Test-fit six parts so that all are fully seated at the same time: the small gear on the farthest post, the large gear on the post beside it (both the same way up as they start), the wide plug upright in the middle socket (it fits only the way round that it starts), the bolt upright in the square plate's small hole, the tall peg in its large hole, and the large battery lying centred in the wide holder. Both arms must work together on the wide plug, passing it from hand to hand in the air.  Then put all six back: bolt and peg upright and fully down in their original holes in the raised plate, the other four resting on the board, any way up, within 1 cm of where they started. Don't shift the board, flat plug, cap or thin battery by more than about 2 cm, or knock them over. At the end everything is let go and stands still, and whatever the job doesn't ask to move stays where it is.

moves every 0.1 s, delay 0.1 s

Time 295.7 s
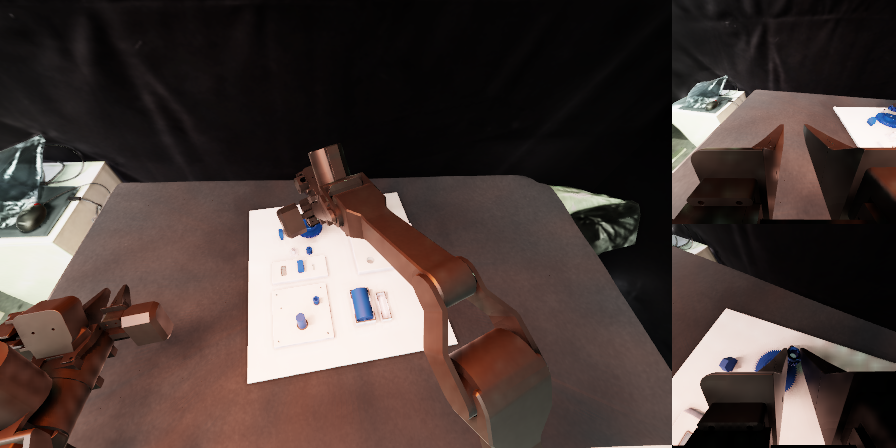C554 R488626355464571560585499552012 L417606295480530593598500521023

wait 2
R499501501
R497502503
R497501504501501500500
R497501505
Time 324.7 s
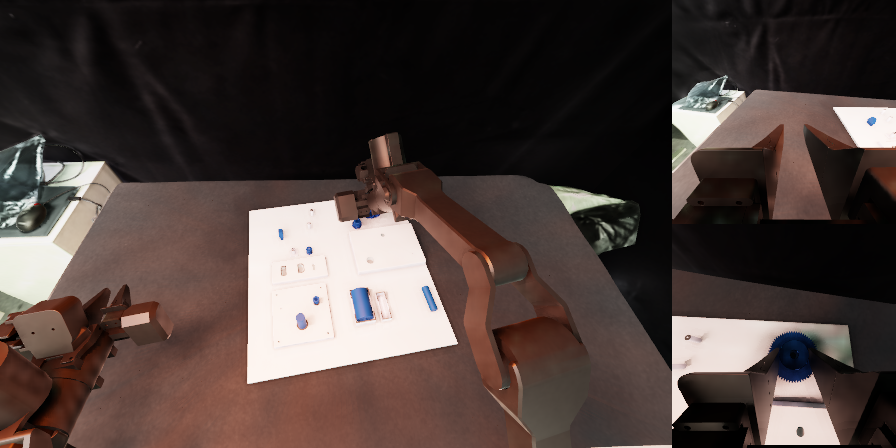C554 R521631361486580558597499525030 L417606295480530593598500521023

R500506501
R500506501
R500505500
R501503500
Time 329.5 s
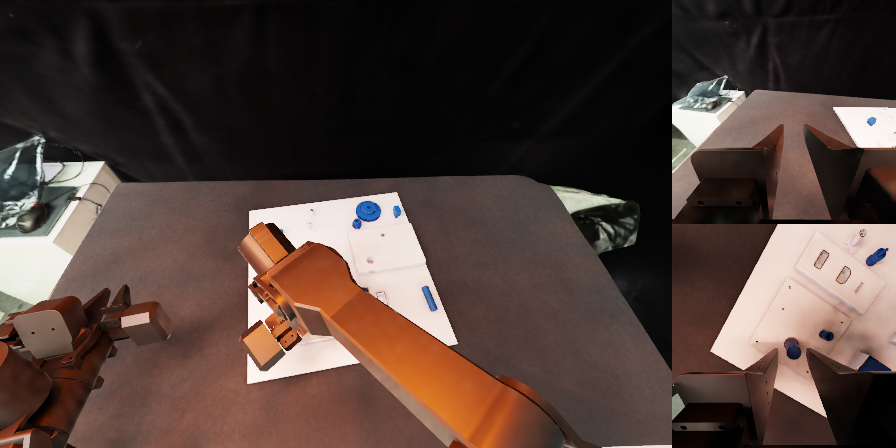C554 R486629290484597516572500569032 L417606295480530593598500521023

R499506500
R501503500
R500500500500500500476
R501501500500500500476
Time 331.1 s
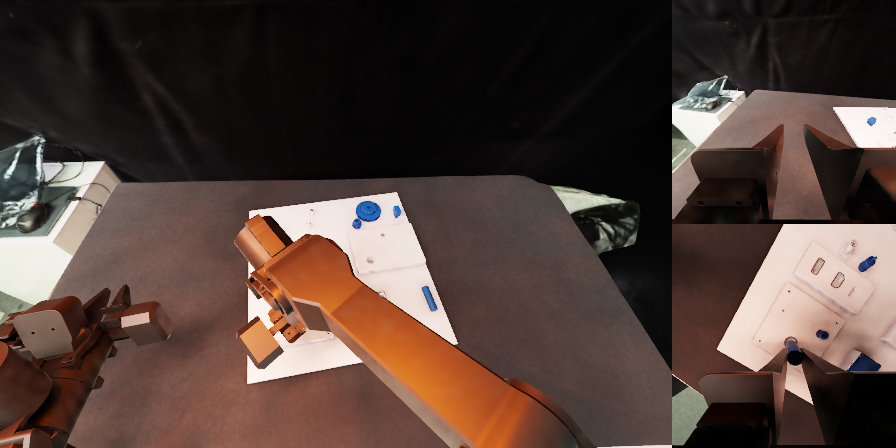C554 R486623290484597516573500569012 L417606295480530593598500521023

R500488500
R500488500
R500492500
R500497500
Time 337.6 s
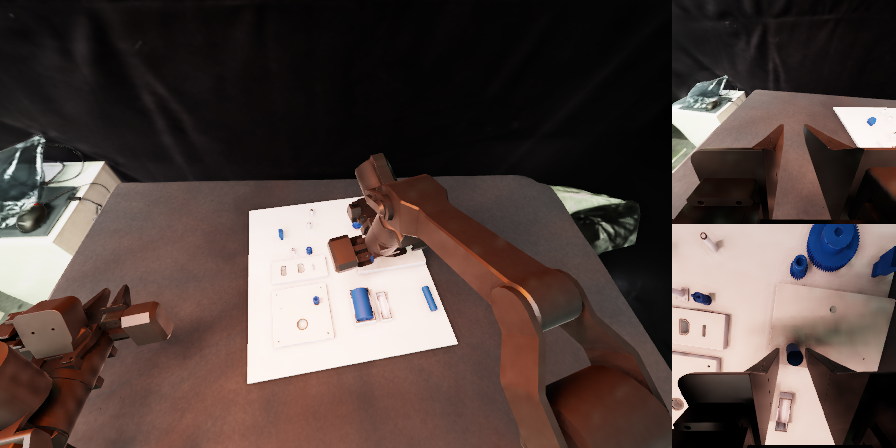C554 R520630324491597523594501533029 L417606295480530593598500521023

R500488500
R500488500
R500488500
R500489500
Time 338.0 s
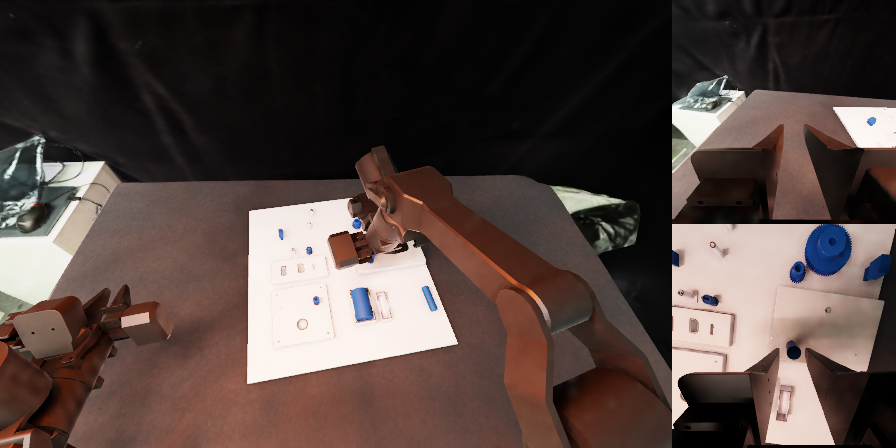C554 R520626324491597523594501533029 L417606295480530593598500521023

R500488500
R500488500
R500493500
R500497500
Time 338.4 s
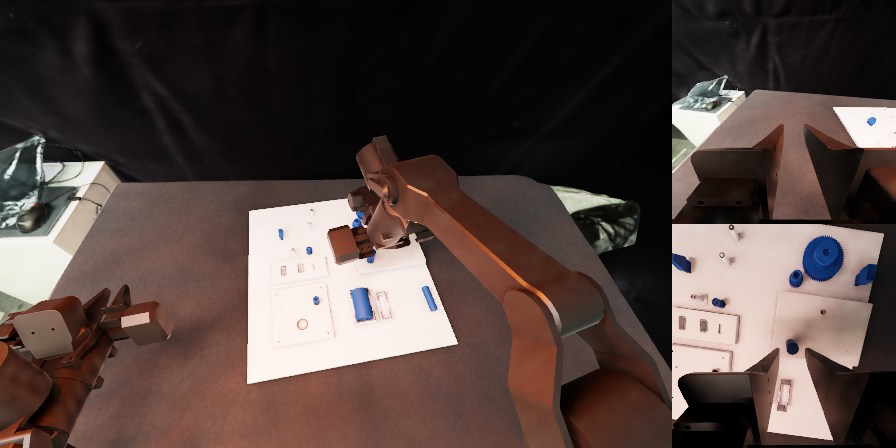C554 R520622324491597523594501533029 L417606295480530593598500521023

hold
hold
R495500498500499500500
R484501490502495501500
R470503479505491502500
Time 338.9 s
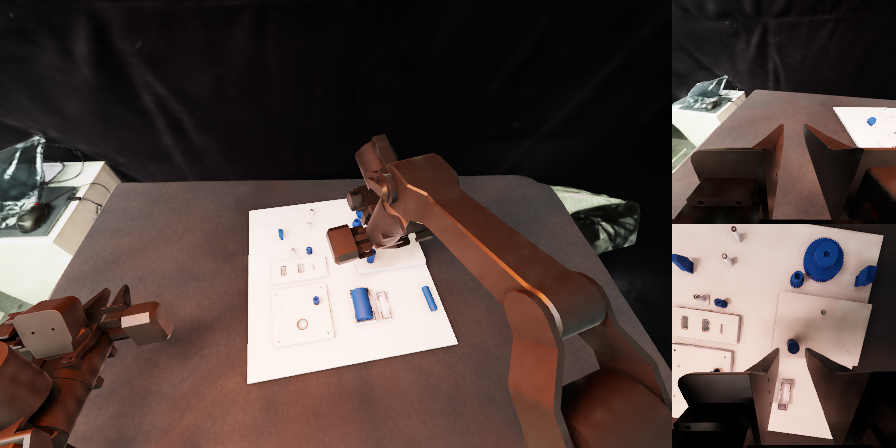C554 R518622322490597524594501535029 L417606295480530593598500521023

R460506469507488502500
R456507461508486503500
R459507456508486504500
R466507457507487504500
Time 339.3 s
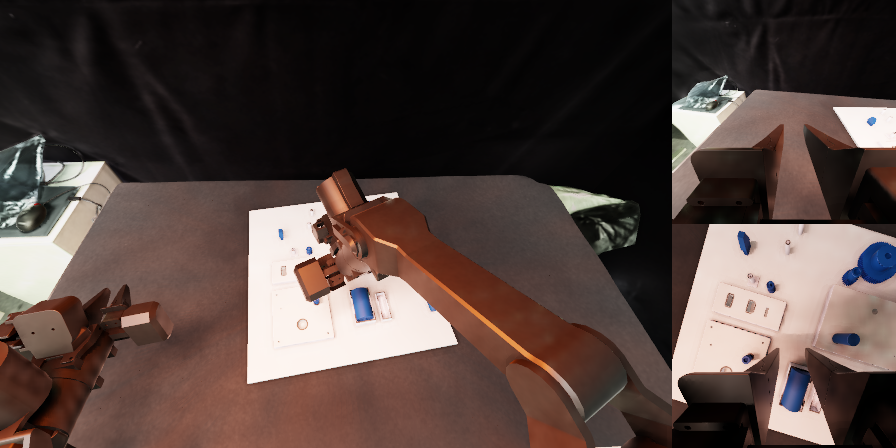C554 R501624308480593531585500552029 L417606295480530593598500521023

R476506464505489503500
R486504477503493502500
R495502491502497501500
R499501498
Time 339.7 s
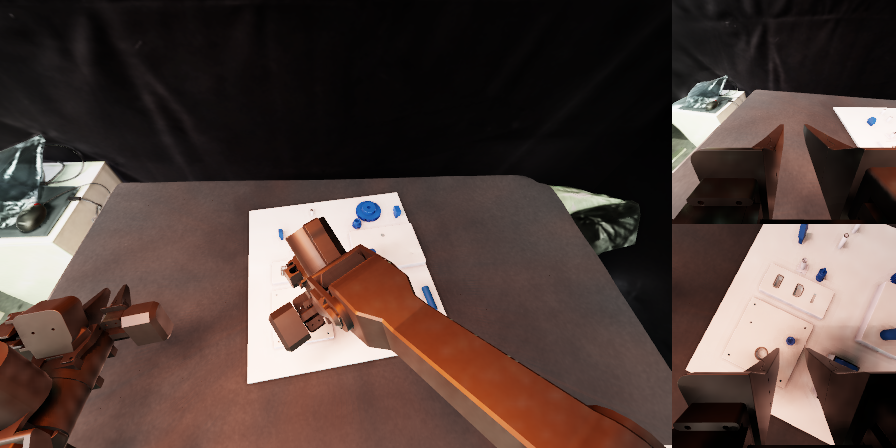C554 R494626298474591533579500561029 L417606295480530593598500521023

hold
hold
hold
R499504501
R498508503
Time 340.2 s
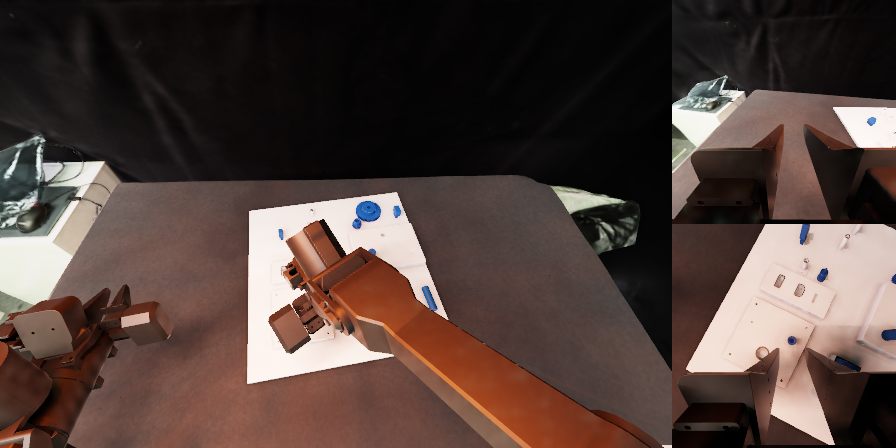C554 R494626298474590534579500561029 L417606295480530593598500521023

R498508503499501499500
R498508503
R497507503
R498507503
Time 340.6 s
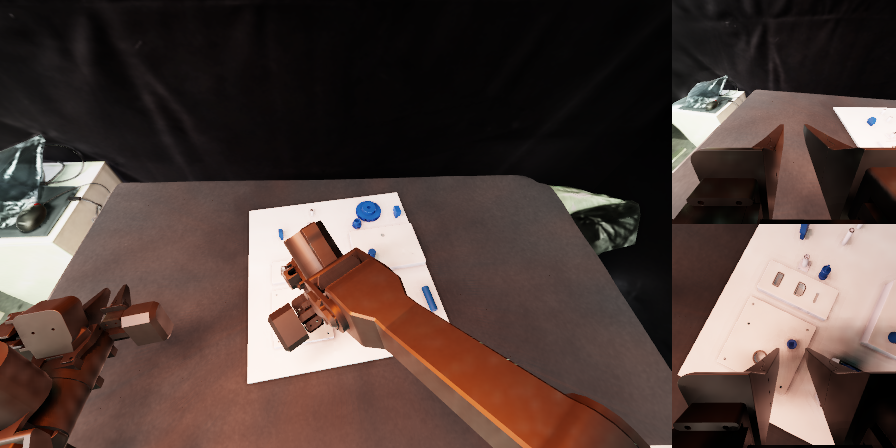C554 R493629299475591534580500561029 L417606295480530593598500521023

R499506502
R499506502
R498506501
R498506501
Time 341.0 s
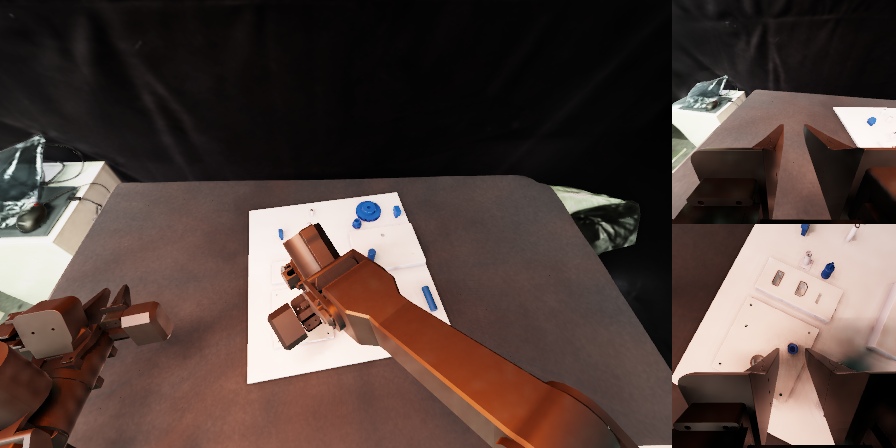C554 R492632300475591534580500561029 L417606295480530593598500521023

R499505502
R500503501
hold
R500500500500500500477
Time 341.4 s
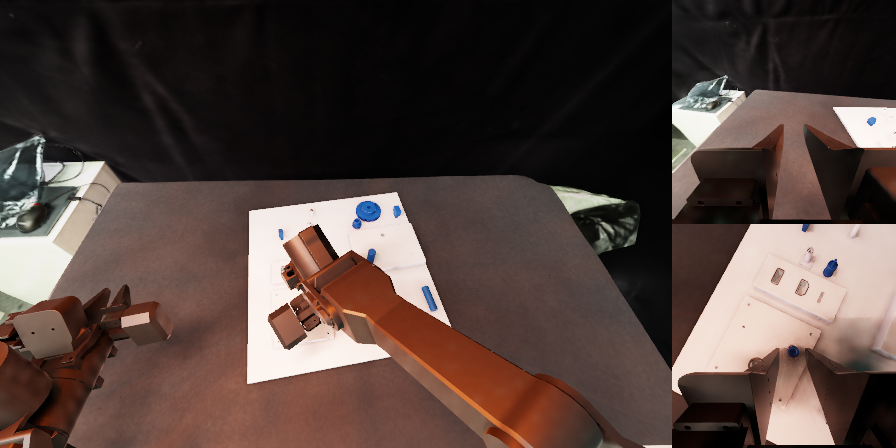C554 R492633301475591533580500561029 L417606295480530593598500521023

R500500500500500500477
R500500500500500500490
hold
hold
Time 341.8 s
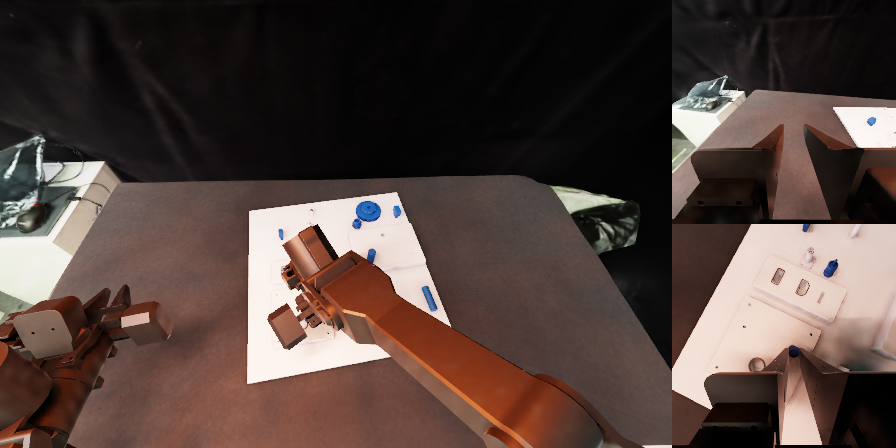C554 R492633300475591533579500561009 L417606295480530593598500521023

hold
R500496500
R500492499
R499489500
R499488500
R500493500
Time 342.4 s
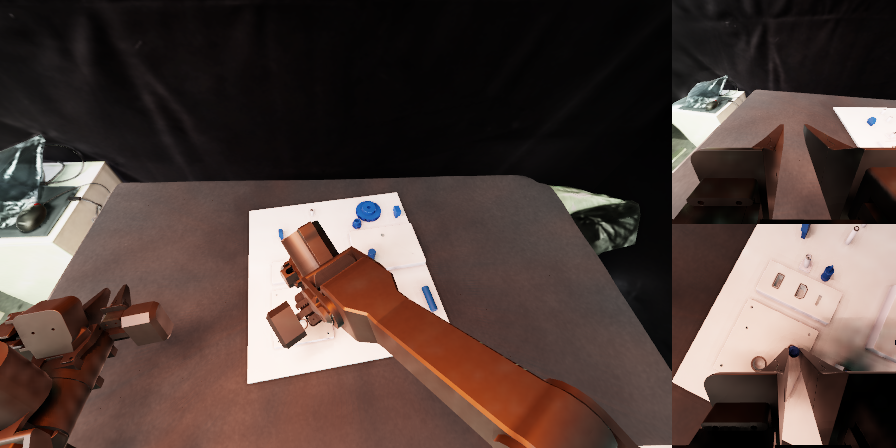C554 R492629300475591533580499561009 L417606295480530593598500521023

R500497500
hold
hold
R502499504
R507497513499503500500
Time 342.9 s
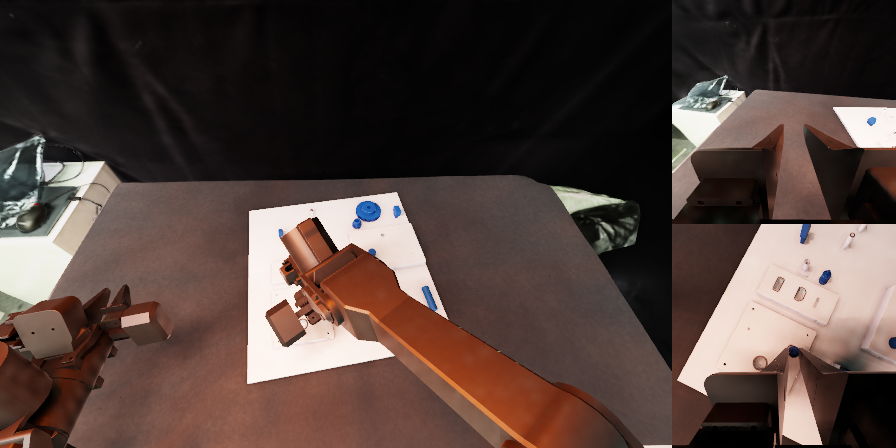C554 R492628301475591534580499560009 L417606295480530593598500521023

R513492527499507499500
R522489538498510498500
R531487545497512498500
R539487548496513498500
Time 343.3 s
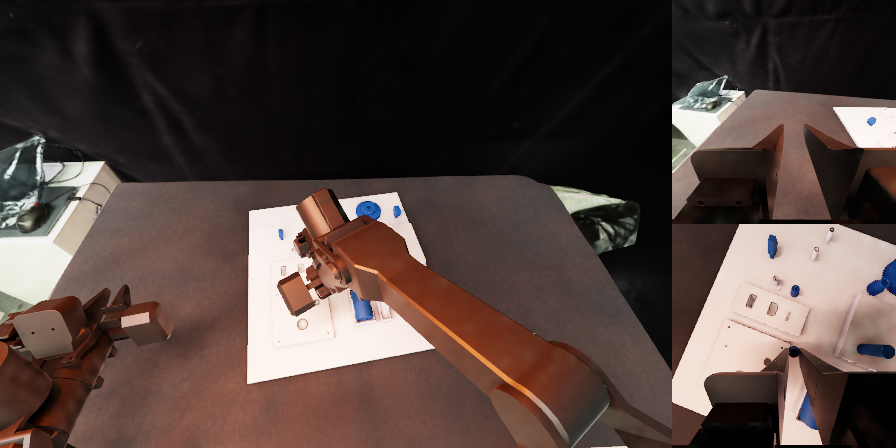C554 R501625315481592534587499550009 L417606295480530593598500521023

R544486547496514499500
R547488542496514499500
R547489535497513499500
R544492527497511499500
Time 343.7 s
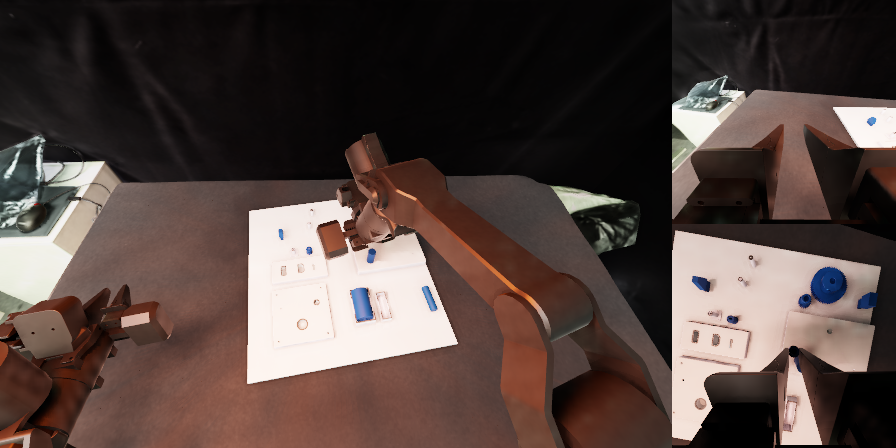C554 R520620332489594531595500532009 L417606295480530593598500521023

R534494519498508499500
R520496511498505499500
R507499504
hold
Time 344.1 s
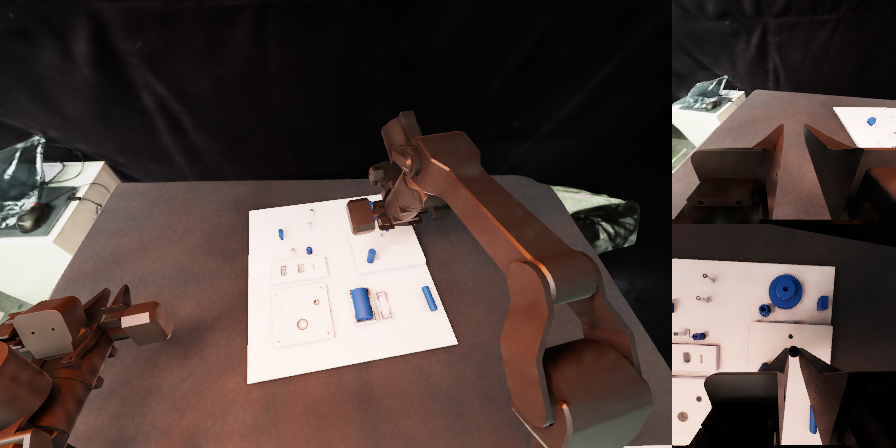C554 R529619337493595529597500524009 L417606295480530593598500521023

hold
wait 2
R500508501
R500524501
R500530500
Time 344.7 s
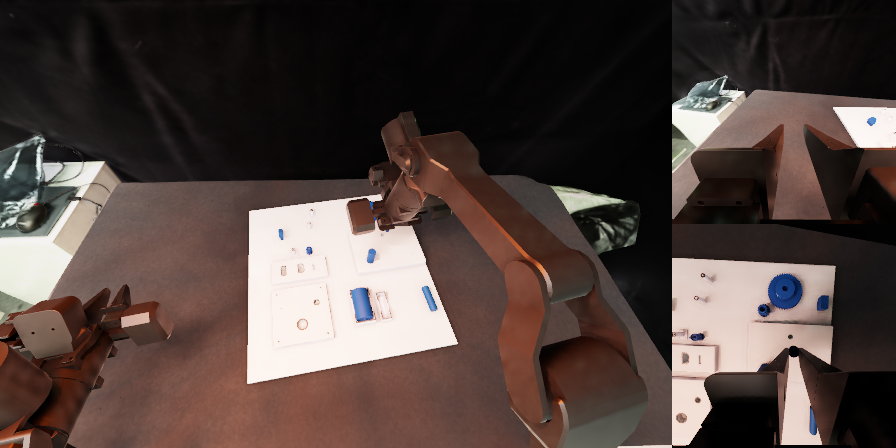C554 R529622337493595530597500524009 L417606295480530593598500521023

R500517499
R500503500
hold
hold
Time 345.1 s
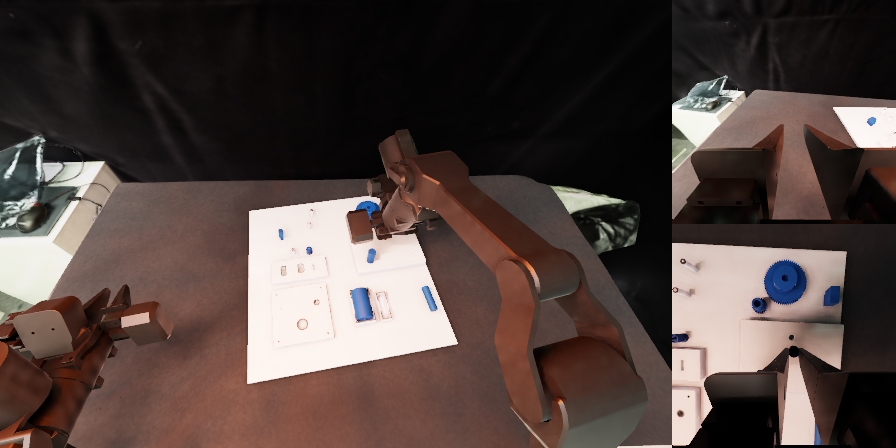C554 R529627337493595529597500524009 L417606295480530593598500521023

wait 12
R500501502501500501500
R500502504
R499502505
R499502504
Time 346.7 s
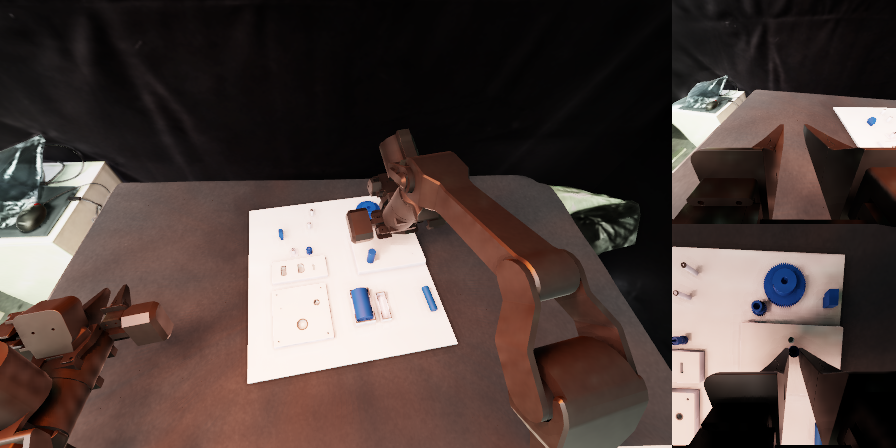C554 R529627338492595530597500524009 L417606295480530593598500521023

R498502503
R499502504501501500500
R499502504
R499502503
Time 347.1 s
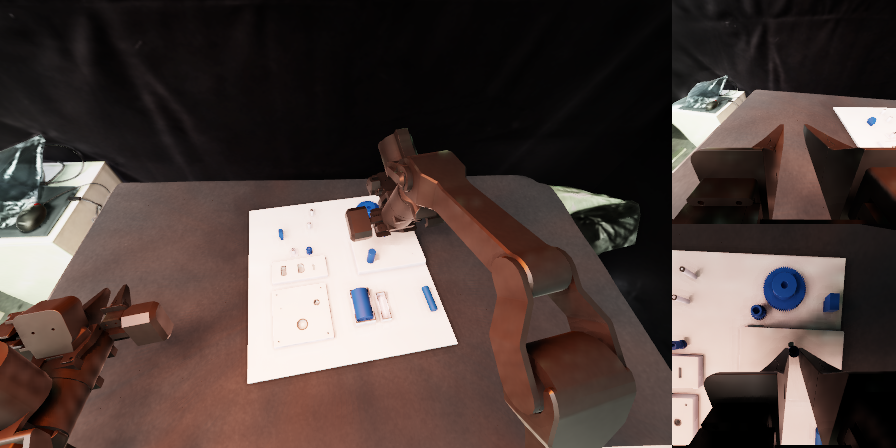C554 R528628340492595531597500524009 L417606295480530593598500521023

R500502502
R500502501
R500503501
R499503500
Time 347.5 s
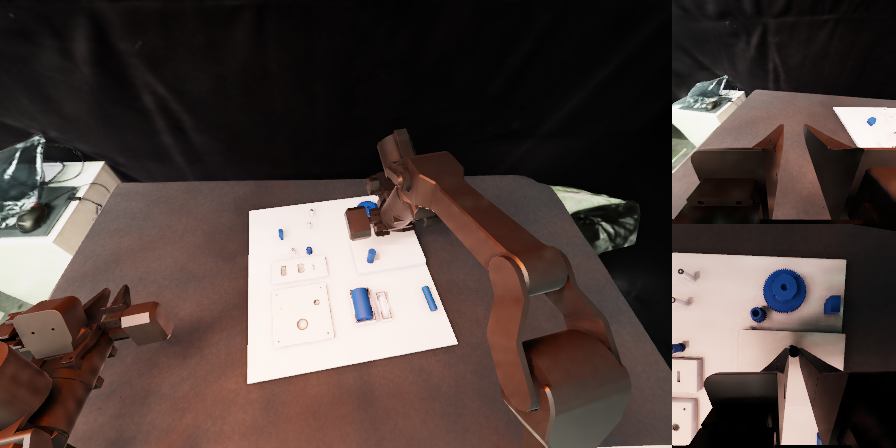C554 R528629340492595531597500524009 L417606295480530593598500521023

R499502500
R500503501
R500501502501500501500
R500501501502500501500
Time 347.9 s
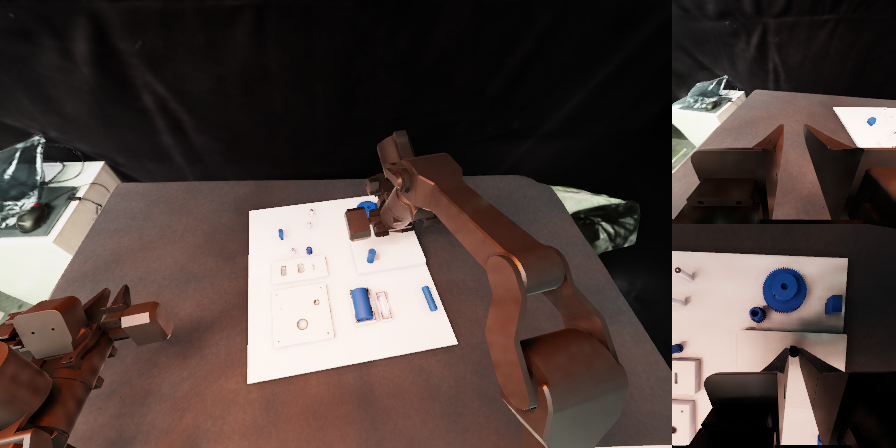C554 R528629341492595532597500524009 L417606295480530593598500521023

R500502500504500501500
R499502500505500501500
R499503499503499501500
hold
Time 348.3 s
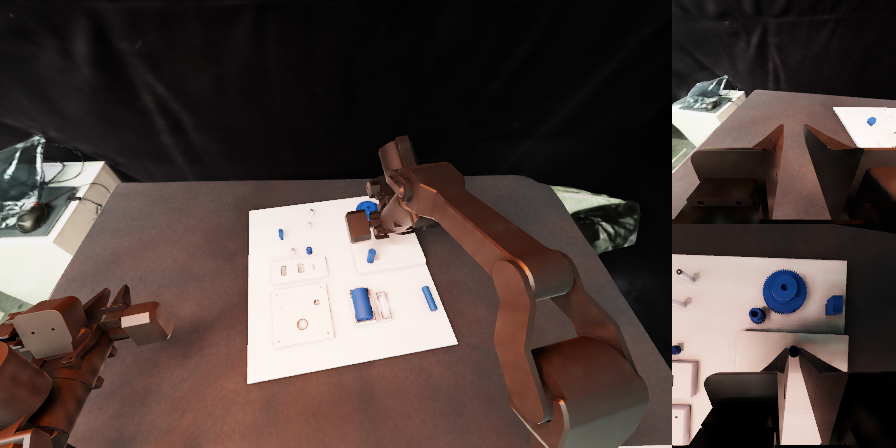C554 R528630340491593536597500524009 L417606295480530593598500521023

hold
hold
hold
R500502500502500500500
R500505500504500500500
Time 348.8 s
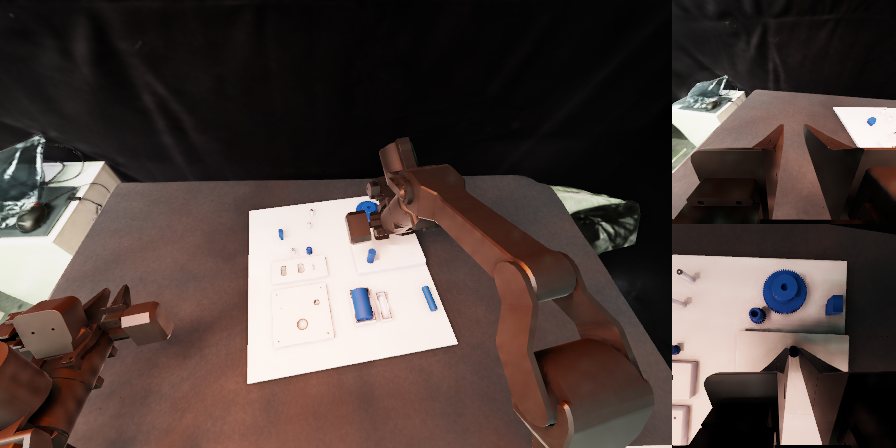C554 R528630340491592537597500524009 L417606295480530593598500521023

R501508500504500501500
R501508499504500501500
R500504499
hold
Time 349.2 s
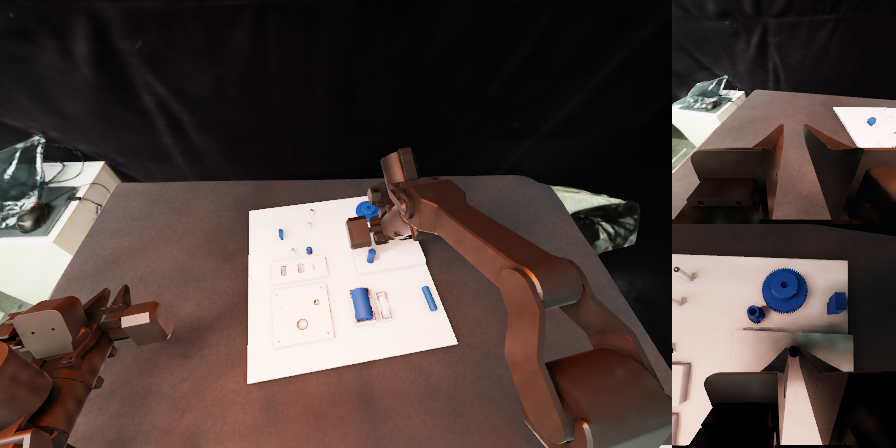C554 R528633340490590542597500524009 L417606295480530593598500521023

R500501500500500500518
R500501500500500500518
R500501500500500500512
hold
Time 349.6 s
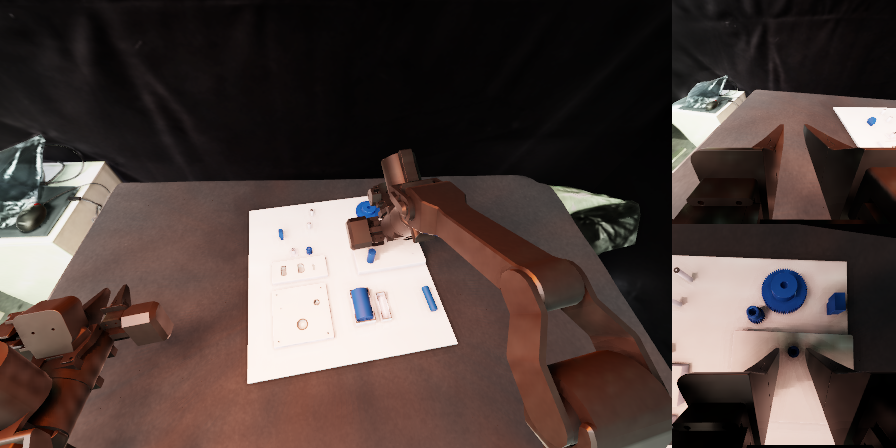C554 R528633340490590542597500524026 L417606295480530593598500521023

hold
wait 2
R500495500
R500490500
R500487500500500500521
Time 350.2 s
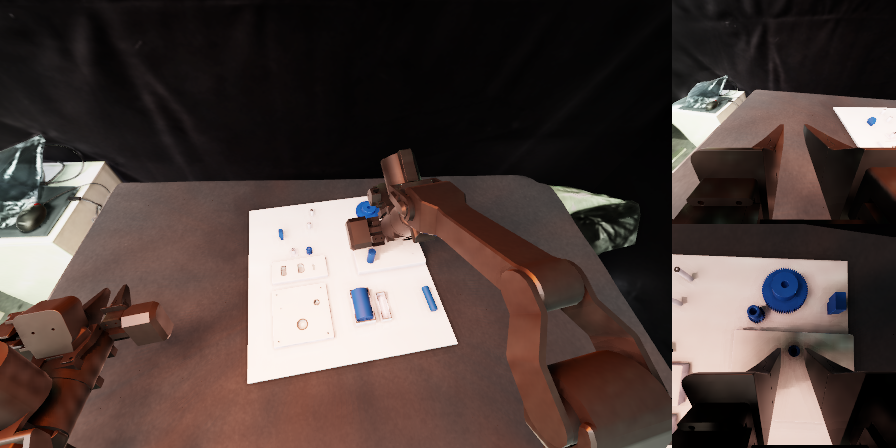C554 R528631340490590542597500524026 L417606295480530593598500521023

R500486500500500500521
R500486500500500500510
R499486500
R500486500
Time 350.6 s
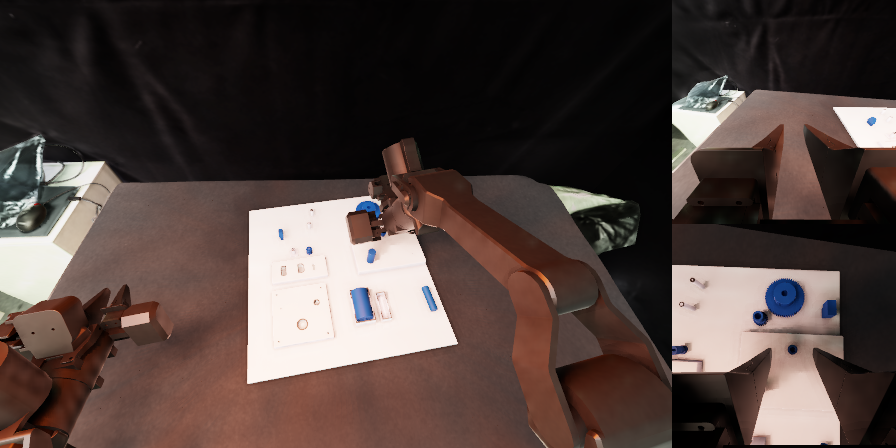C554 R528626340490590542597500524048 L417606295480530593598500521023

R500487500
R500487500
R500487500
R500487500
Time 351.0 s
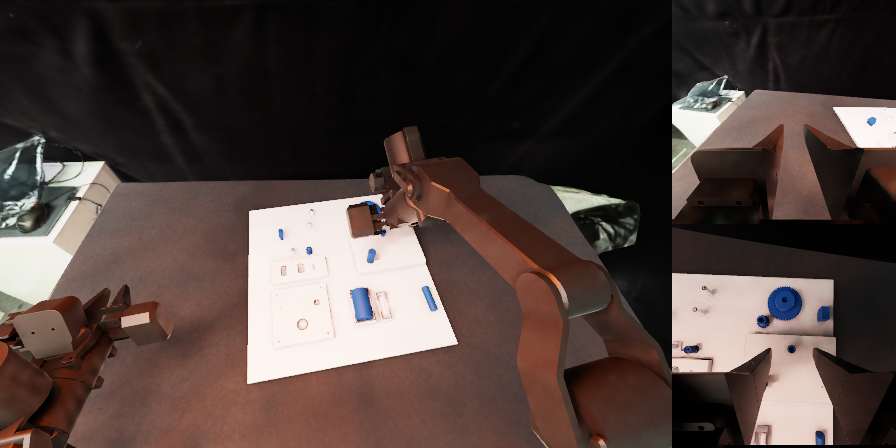C554 R528621340490590542597500524048 L417606295480530593598500521023

R500487500
R500491500
R500496500
hold
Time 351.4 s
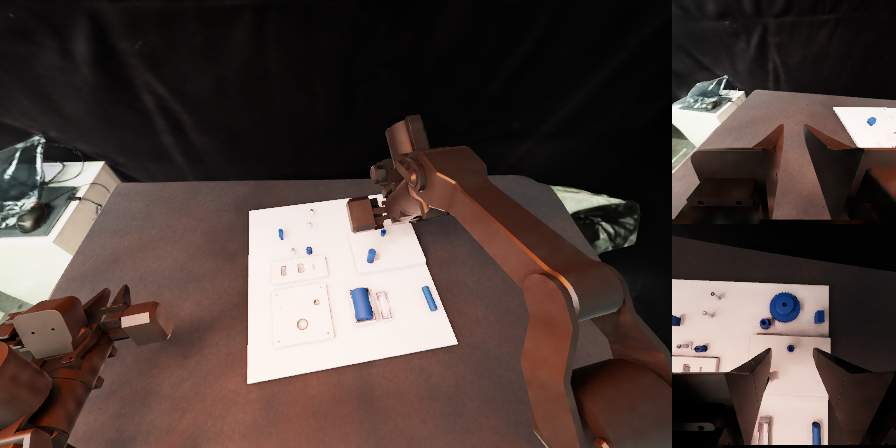C554 R528618340490590542597500524048 L417606295480530593598500521023

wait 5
R494504488496500500500
R479512459488501500500
R466520424479502498500
R466521402475503496500
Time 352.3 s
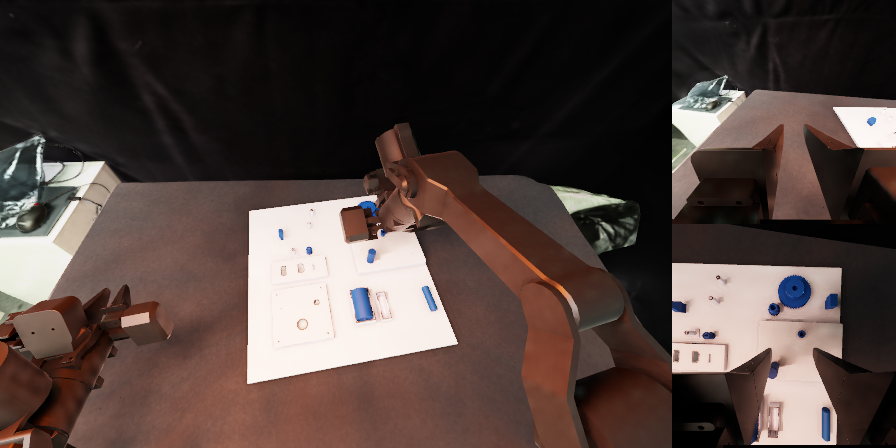C554 R521622325491595529597503523048 L417606295480530593598500521023

R477516406477503494500
R490509435485503494500
R497504472493502497500
R501501494
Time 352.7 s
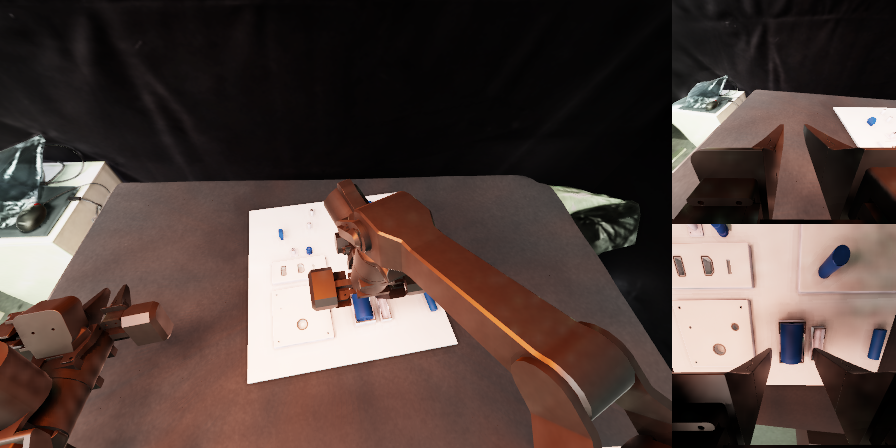C554 R514625298498600506598501519048 L417606295480530593598500521023

hold
hold
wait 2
R500504501
R500508501
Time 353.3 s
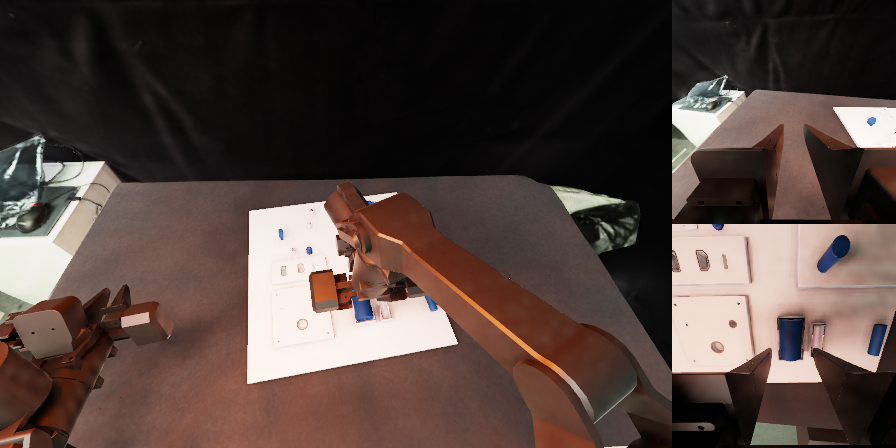C554 R515626298498600507598501518048 L417606295480530593598500521023

R499511501500499500500
R499512501
R499512501
R500512500
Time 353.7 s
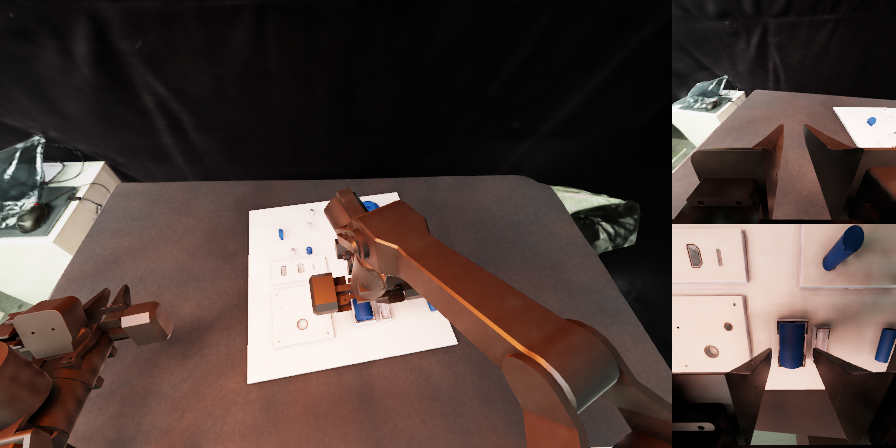C554 R514630299498600507598501519048 L417606295480530593598500521023

R500509500
R500507501
R500504501
hold
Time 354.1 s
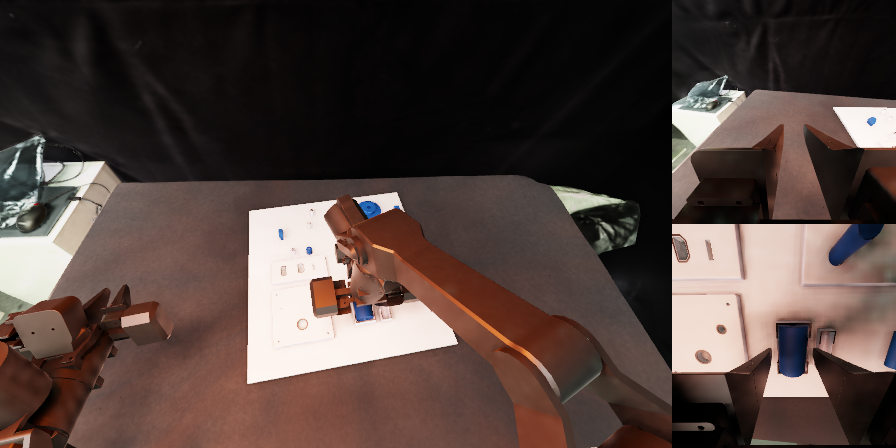C554 R515633299498600507598501519048 L417606295480530593598500521023

R499501500500500500476
R500501500500500500476
R499500500500500500488
R500500500500500500495
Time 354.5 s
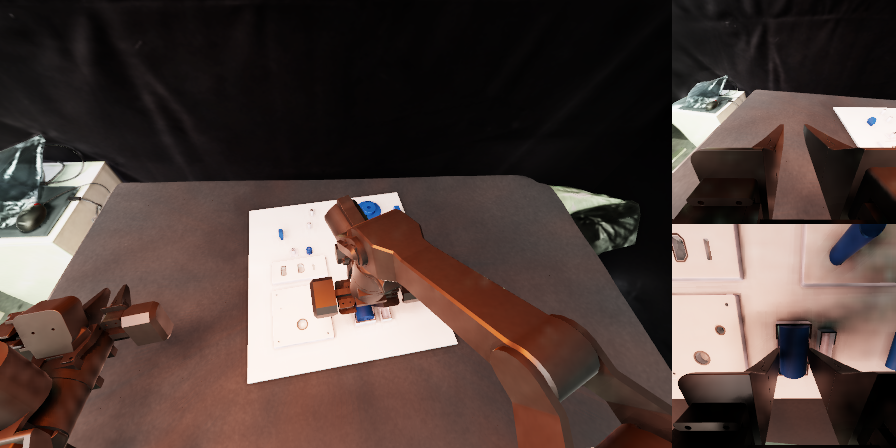C554 R514633299498600507598501519029 L417606295480530593598500521023

R499500500500500500495
R500500500500500500495
R500495500500500500505
R500491500
R500488500
R500487500
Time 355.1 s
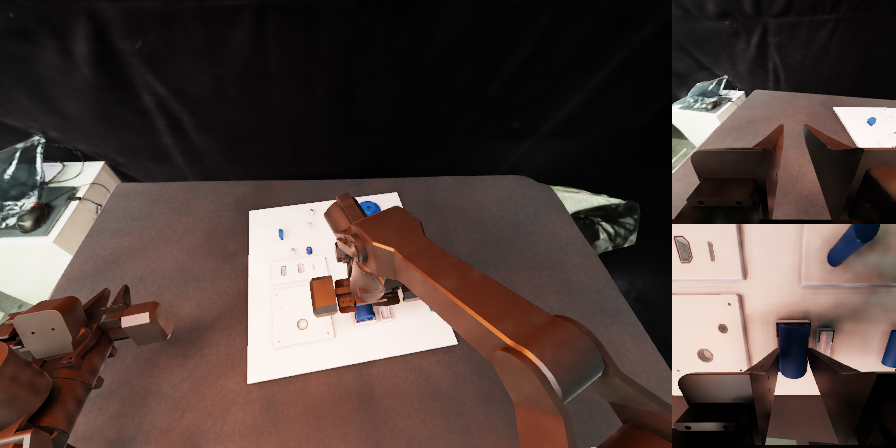C554 R514631299498600506598501519029 L417606295480530593598500521023

R500487500
R500487500
R500488500
R500487500
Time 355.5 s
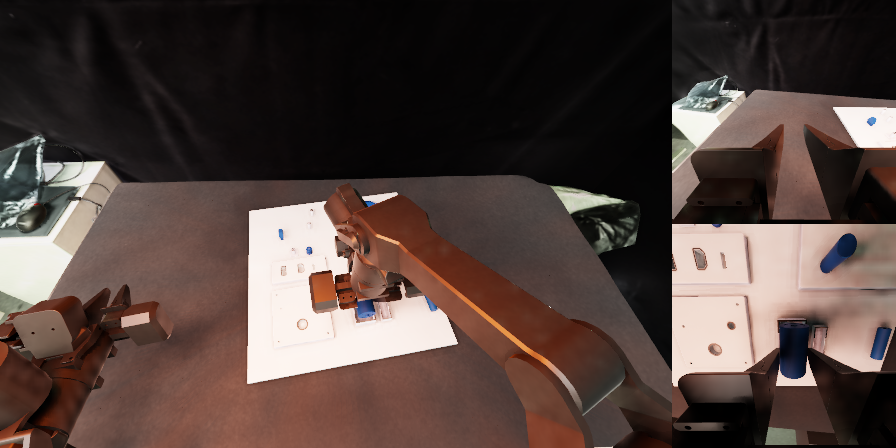C554 R514626299498600506598500519029 L417606295480530593598500521023

R500492500
R500497500
hold
hold
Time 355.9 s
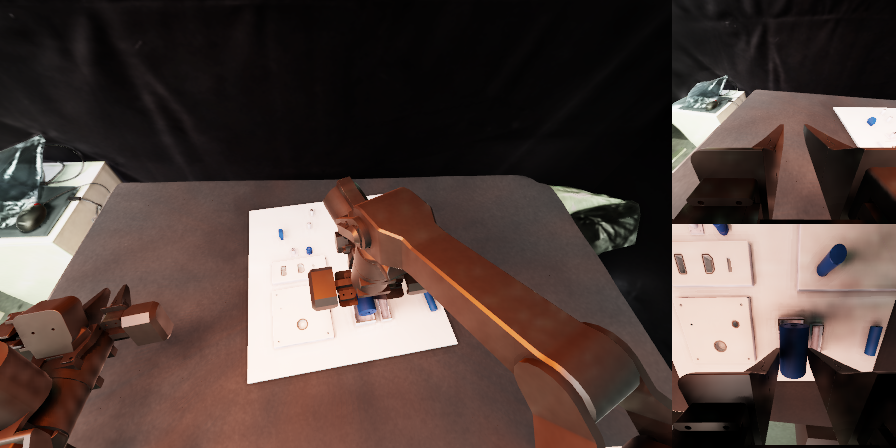C554 R514624299498600506598501519029 L417606295480530593598500521023

R514503503
R544512508500498499500
R568519508500498499500
R560517504501498499500
R529508501
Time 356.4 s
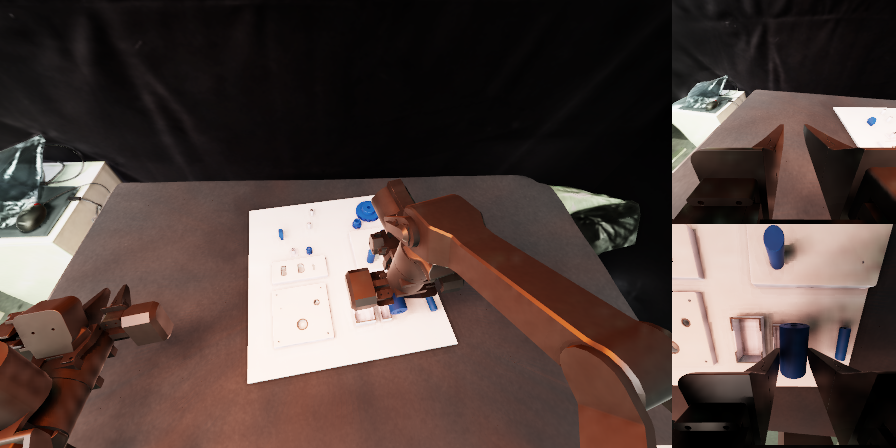C554 R535629301499600507598500522029 L417606295480530593598500521023

R505502500
hold
hold
hold
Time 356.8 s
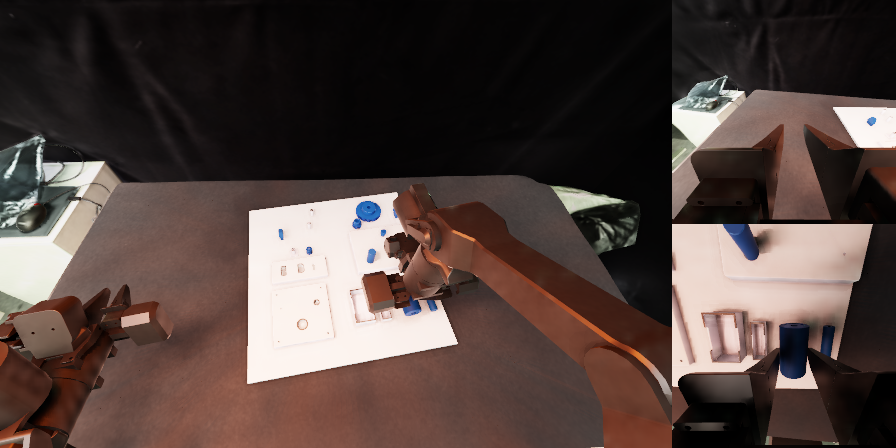C554 R536630301499600507597500522029 L417606295480530593598500521023

hold
R500503500499500500500
R499507500
R499507500
R500506500
R500506500
R500504500
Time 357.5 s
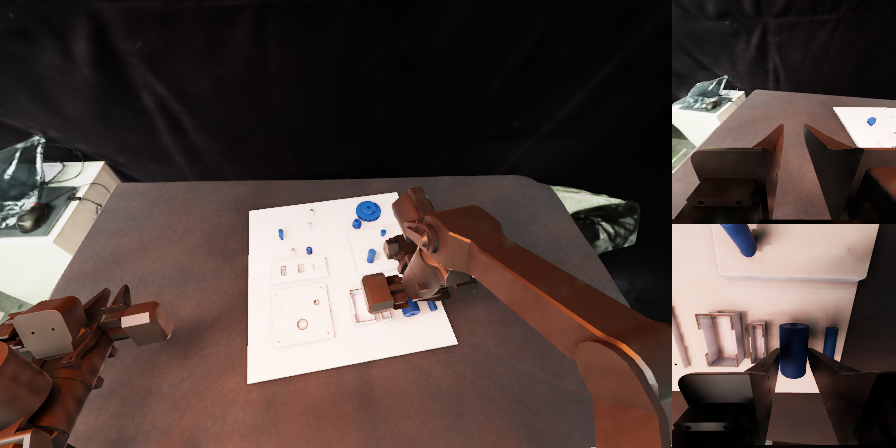C554 R536633301499600507597500522029 L417606295480530593598500521023

R500502499
R500501500499500501516
R500501500499500501516
R500500499500500500510
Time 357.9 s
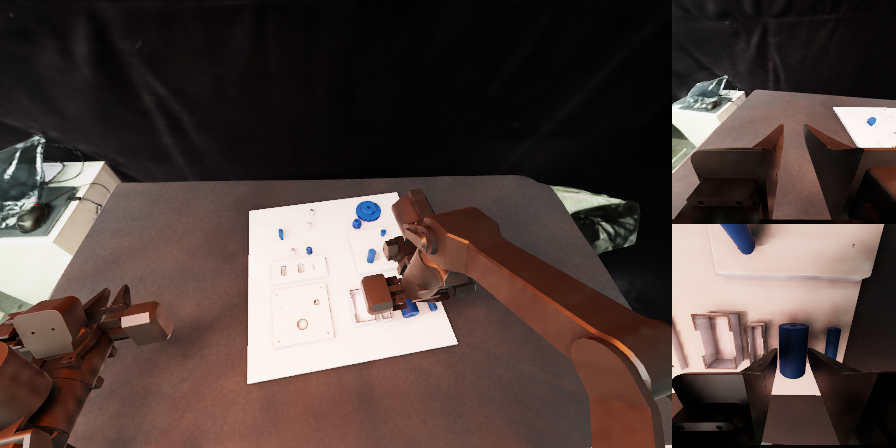C554 R536633301498600506598501522048 L417606295480530593598500521023

R500500500
hold
hold
hold
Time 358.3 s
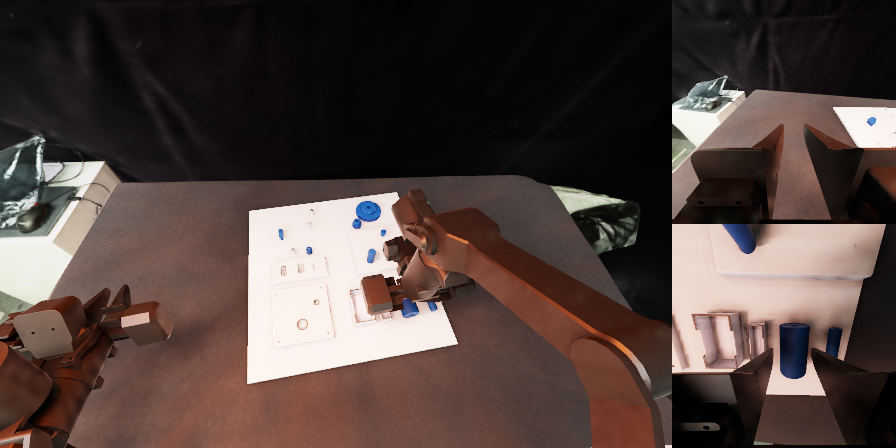C554 R536633301498600506598501522044 L417606295480530593598500521023

R500496500
R500492500
R500489500
R500489500
R500490500500500500516
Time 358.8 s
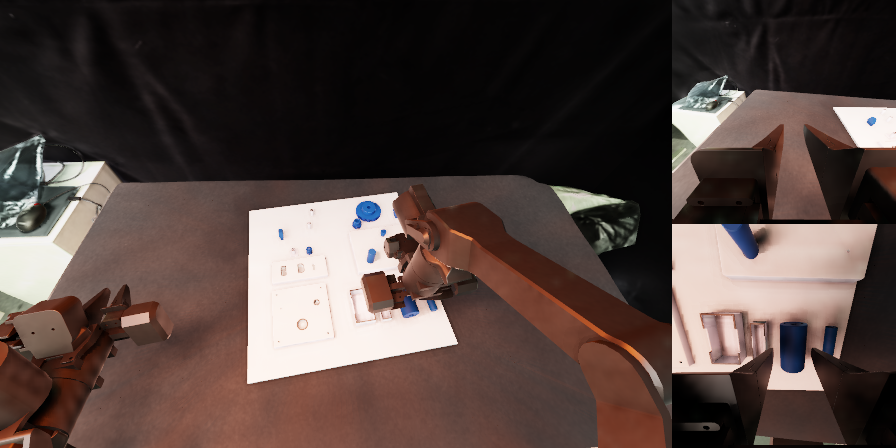C554 R536630301498600506598501522044 L417606295480530593598500521023

R500490500500500500516
R500494500500500500507
R500498500
hold
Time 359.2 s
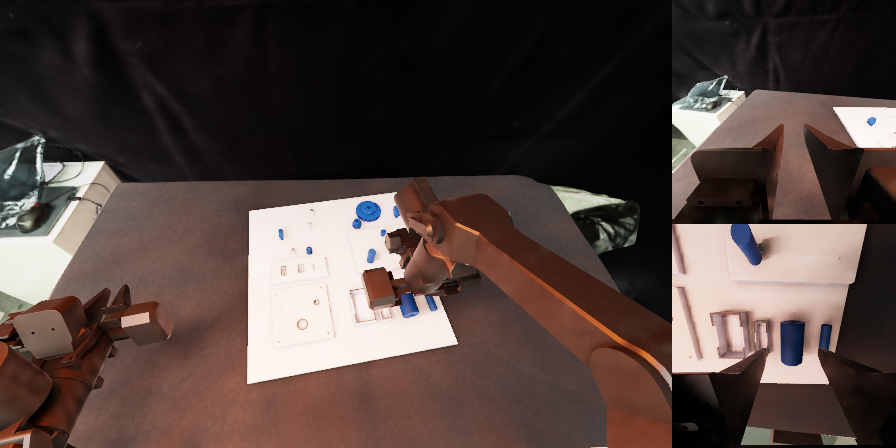C554 R536627301498600506598501522060 L417606295480530593598500521023

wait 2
R501496501502500501500
R505484505507501502500
R509469509513503504500
R514456511519504505500
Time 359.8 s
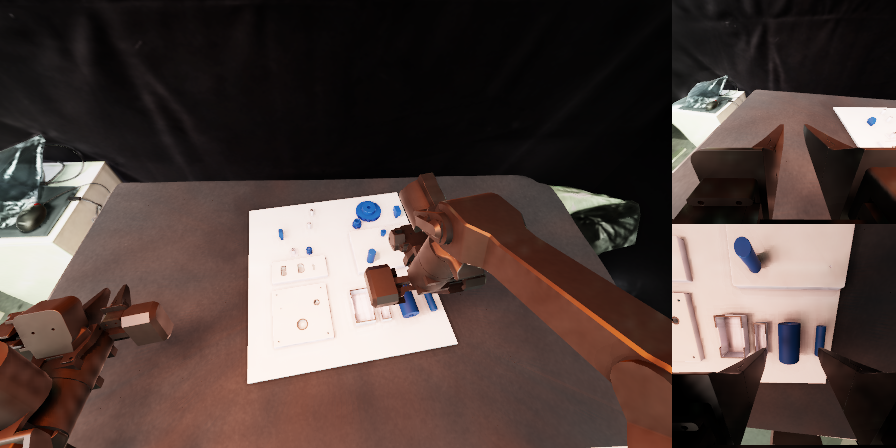C554 R538621303496599515598501520060 L417606295480530593598500521023

R519444509524505505500
R521436506527505505500
R524433501528506504500
R524434495528506504500
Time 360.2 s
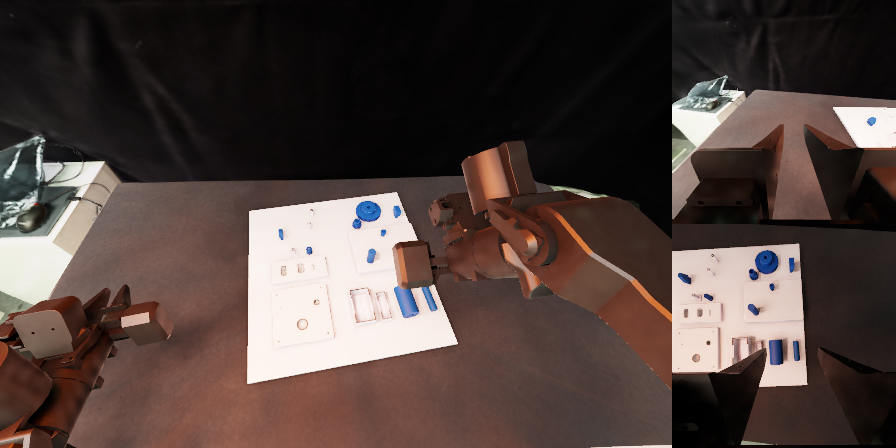C554 R546597306492586550599501513060 L417606295480530593598500521023

R523438490526505503500
R519447488522504502500
R515459488517504501500
R509476491511502500500
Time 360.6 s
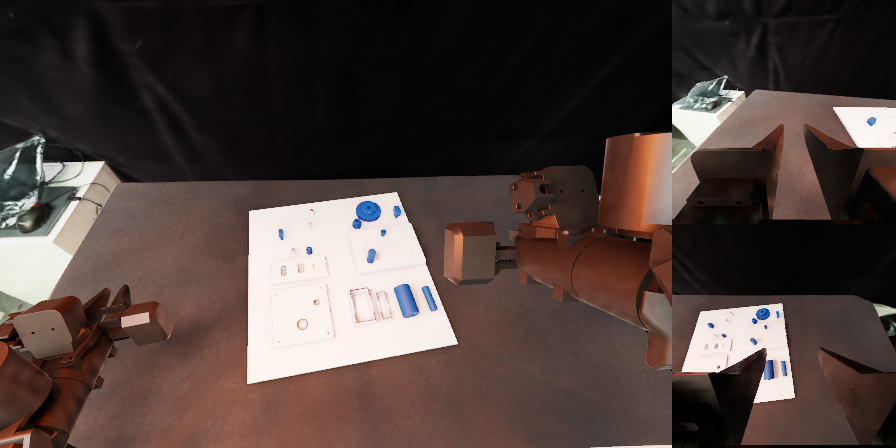C554 R554574302494566575600501507060 L417606295480530593598500521023

R503491496504501500500
hold
hold
hold
